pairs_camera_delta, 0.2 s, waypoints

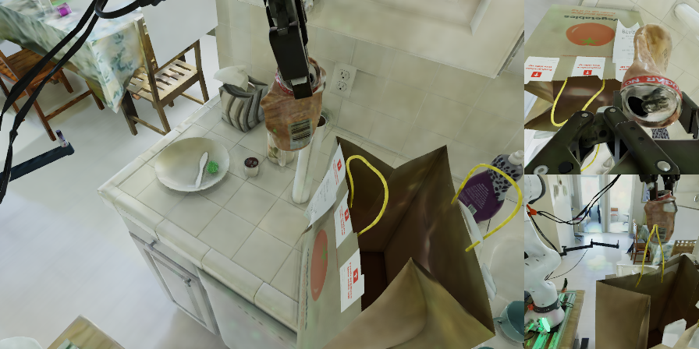R 48 -118 401, 29 62 73, 5 -77 63, 52. Camera 756, 1 -64 -76

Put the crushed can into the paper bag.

position x=+80 y=+24 z=-33 rotation rx=-0.8 ry=-1.0 rz=+0.4 grip=-40
